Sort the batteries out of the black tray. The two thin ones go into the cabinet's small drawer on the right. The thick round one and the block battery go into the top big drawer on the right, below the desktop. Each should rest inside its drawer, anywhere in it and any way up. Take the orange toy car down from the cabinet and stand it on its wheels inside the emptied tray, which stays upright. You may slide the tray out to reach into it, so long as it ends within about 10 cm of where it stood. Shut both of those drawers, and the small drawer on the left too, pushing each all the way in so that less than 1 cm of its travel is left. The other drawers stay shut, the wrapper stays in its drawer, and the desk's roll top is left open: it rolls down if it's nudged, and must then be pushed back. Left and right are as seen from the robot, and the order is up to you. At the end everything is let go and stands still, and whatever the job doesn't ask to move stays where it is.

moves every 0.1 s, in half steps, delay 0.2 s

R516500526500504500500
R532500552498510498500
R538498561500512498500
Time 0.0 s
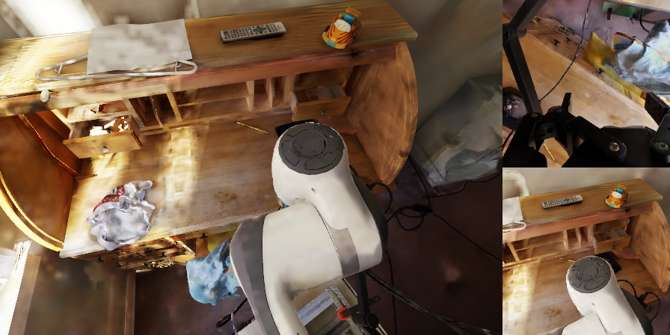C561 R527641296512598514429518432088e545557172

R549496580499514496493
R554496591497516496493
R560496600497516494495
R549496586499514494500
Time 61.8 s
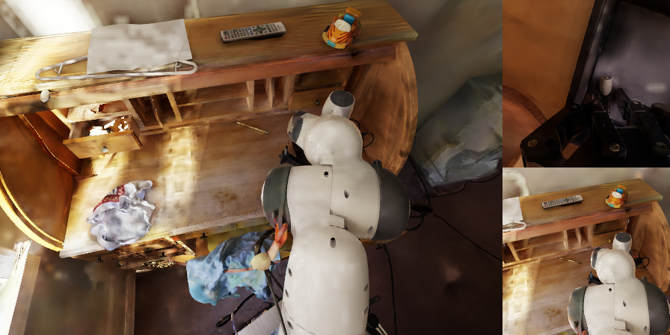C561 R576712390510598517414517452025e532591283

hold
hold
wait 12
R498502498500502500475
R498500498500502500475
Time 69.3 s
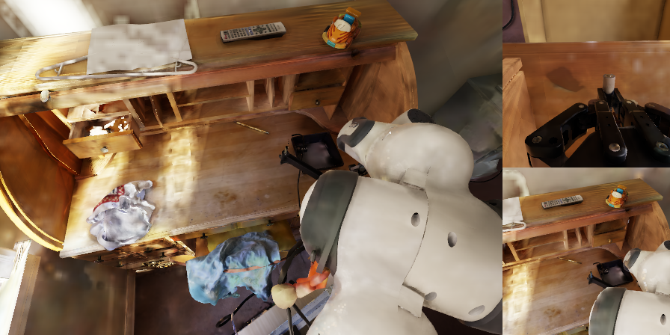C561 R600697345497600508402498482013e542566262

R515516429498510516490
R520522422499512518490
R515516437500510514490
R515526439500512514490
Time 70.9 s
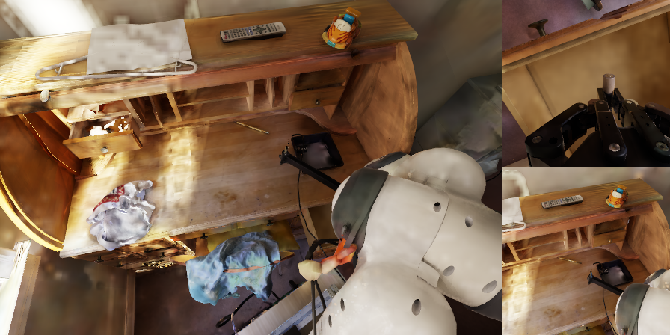C561 R609726317484599503402484514013e554577267

R516582526510518497490
R516582526510518497490
R516572524508514497490
R513564522508512499490
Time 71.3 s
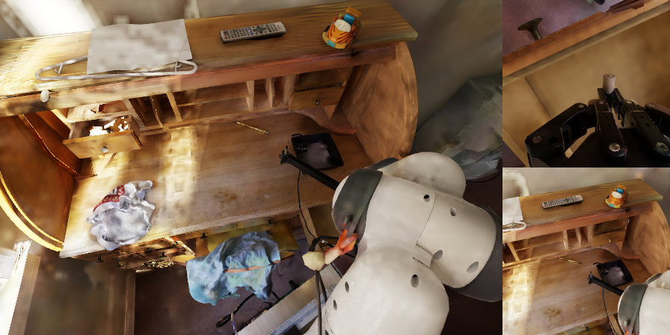C561 R610738317487599505403486521013e557584271

R514554524508510499490
R513546522508510499490
R511536521508508499490
R511530519508506499490
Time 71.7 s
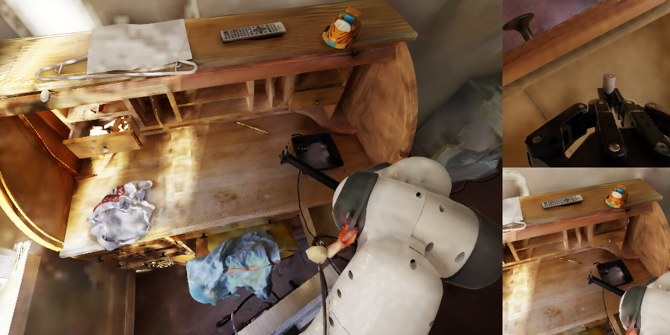C561 R611746318488599507404487525013e560591274

R509526519506504501490
R509524517506504501490
R509524517506502501490
R506526515506502501490
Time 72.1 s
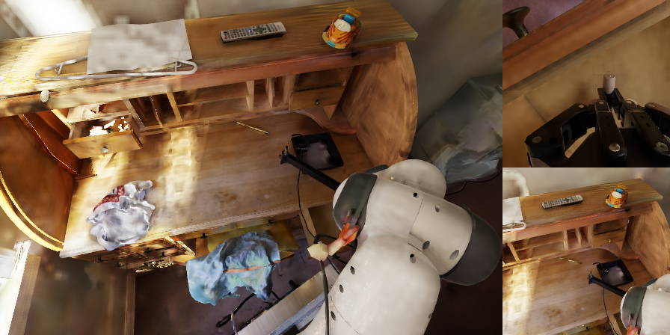C561 R612750319489599507404488526013e561594275

R506522515506502501490
R506516513506502501490
R506510513506502501490
R506506513506502501516
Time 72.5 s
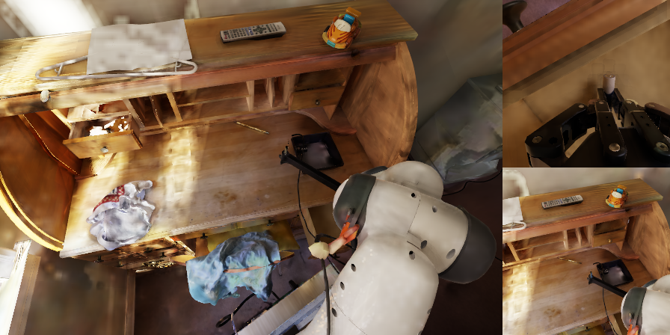C561 R612752319489599507404487526013e562596275

R504504514506502501516
R503502510506502501516
R503502506504500499508
hold
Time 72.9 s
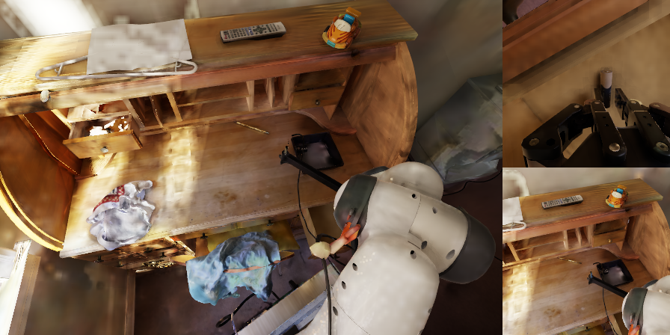C561 R613753321489599509405487527029e563597275

hold
hold
hold
hold
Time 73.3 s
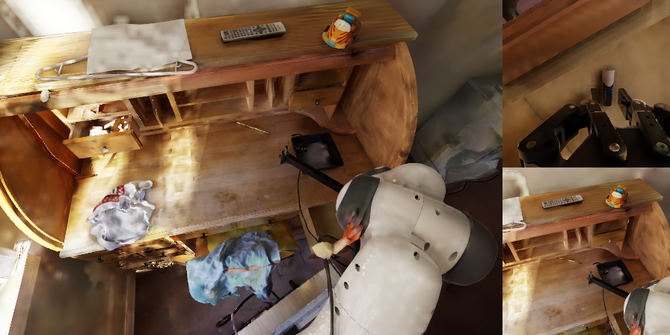C561 R613753321489599510405486527029e563597275

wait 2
R500468498
R499436496
R497390492501504508500
R490350485500506514500
R476324477500510524500
R471358472497508523500
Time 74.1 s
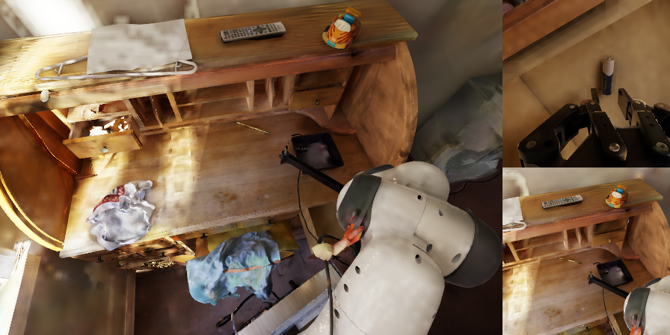C561 R615745324488599513405485527029e562592272

R462358465496510527500
R454362475494518529505
R451352485493524531505
R444352515488534528511
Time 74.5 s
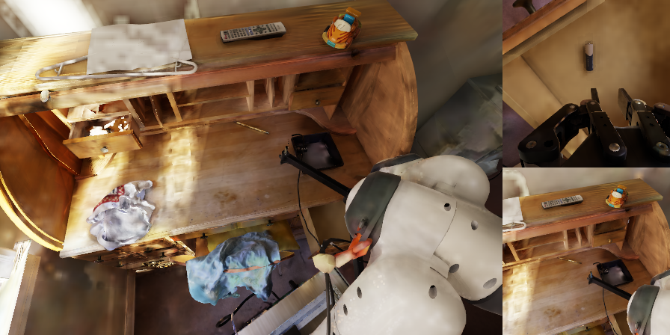C561 R614725324478596516408474531031e559579266

R435358538483540523507
R427390550480540515508
R423418552477538510500
R427442550477536508500
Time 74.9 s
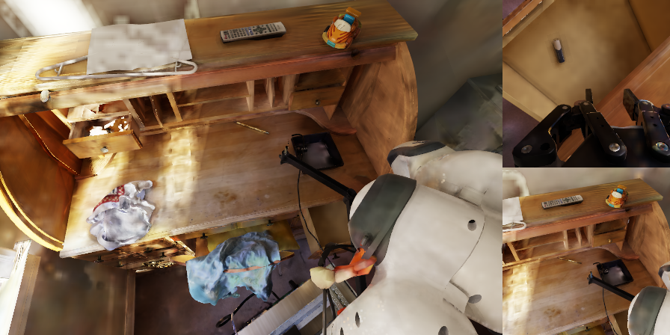C561 R608705332470594519419465547042e555571260

R447464526481526505500
R453468523481526505500
R453466525480528503500
R447462534480532503500
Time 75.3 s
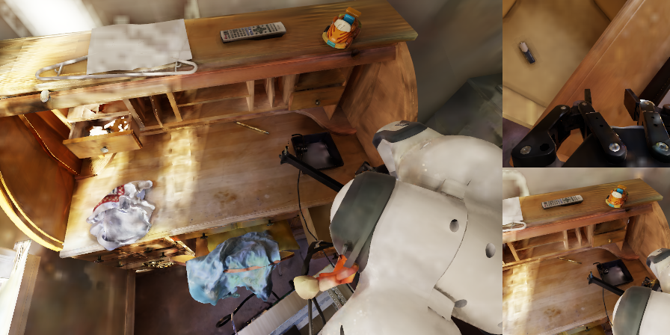C561 R598699342471594519428466560044e549568261

R455464525482526503500
R450466528482526501500
R450466530480528501500
R445464537480532499500
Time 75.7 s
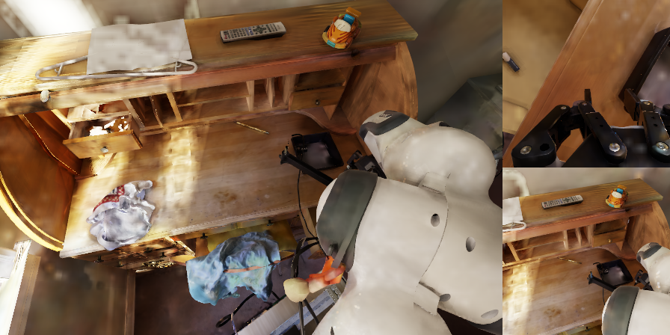C561 R591695350472594518437468570044e545568262

R455470525482526499500
R454472527482526499500
R452476530482528499500
R449476538482532499500
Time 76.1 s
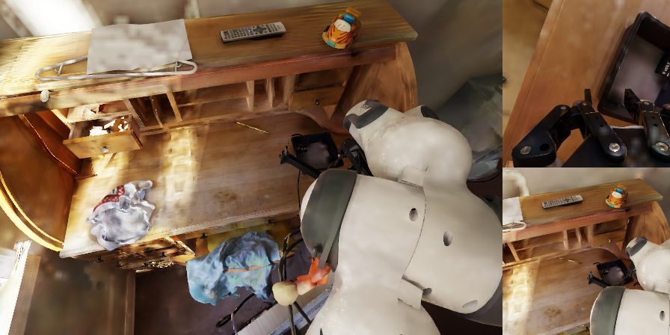C561 R582692359474595517446471579044e540568264

R460482528484526498500
R458488533483528496500
R457496537481530495500
R452498546481534493500
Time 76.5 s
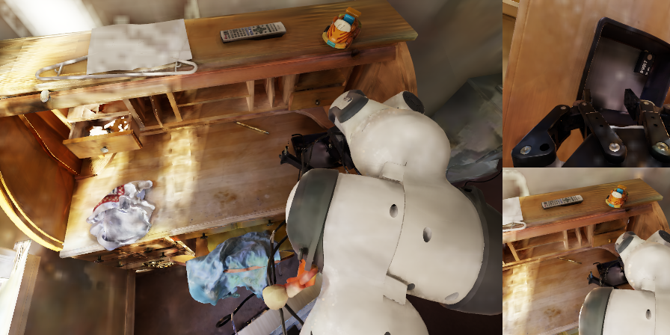C561 R574688366476596517458474587044e536568265

R465502536483526493500
R465512538486526490500
R471520535488528490500
R473524536490528487500
